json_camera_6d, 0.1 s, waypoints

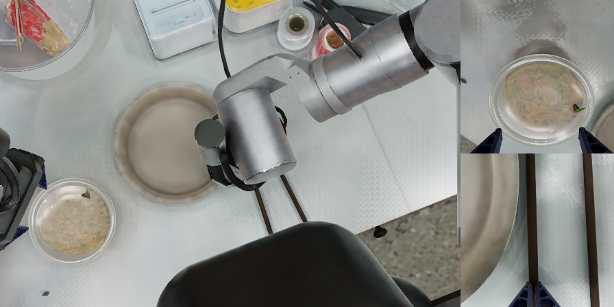R 35 34 1061, 0 17 98, 96 -29 5, 5. L -269 71 906, 1 18 98, 37 -91 16, 58. Camera 1063, 0 -18 -98
{"right": {"position": [0.035, 0.034, 1.061], "rotation": [-0.296, -0.941, 0.164, 0.955, -0.291, 0.055], "gripper": 0.005}, "left": {"position": [-0.269, 0.071, 0.906], "rotation": [-0.928, -0.367, 0.073, 0.374, -0.913, 0.164], "gripper": 0.058}}

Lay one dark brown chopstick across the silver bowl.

{"right": {"position": [0.038, 0.033, 1.056], "rotation": [-0.285, -0.942, 0.176, 0.958, -0.280, 0.052], "gripper": 0.000}, "left": {"position": [-0.273, 0.069, 0.903], "rotation": [-0.931, -0.358, 0.071, 0.365, -0.915, 0.169], "gripper": 0.060}}
